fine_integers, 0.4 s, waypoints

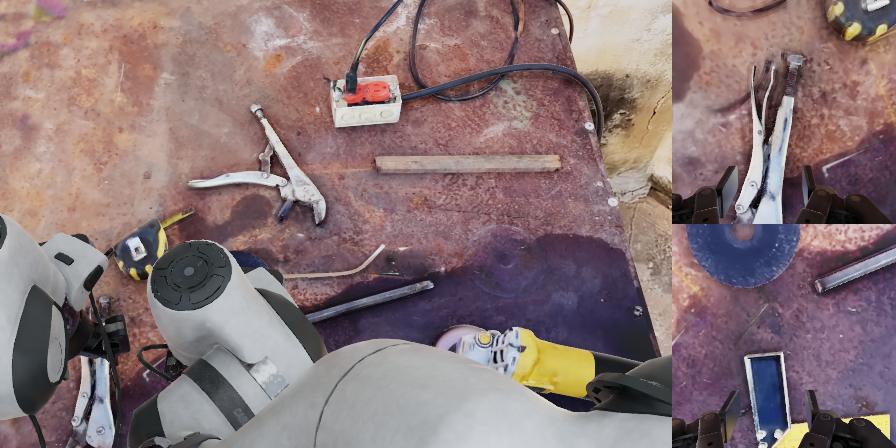R 328 140 53, 1 1 -100, -16 -99 -1, 59. L 373 324 51, 0 -1 -100, 20 -98 1, 58. Camera 72 33 968, 46 -3 -89, -8 -100 0
32831,13966,5349,-31201,2450,-71,5861,37276,32379,5095,31182,3155,-56,5814

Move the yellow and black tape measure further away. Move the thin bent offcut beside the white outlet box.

37190,11225,4919,-30162,8739,-57,5871,42046,30835,5807,29280,11369,-62,6785
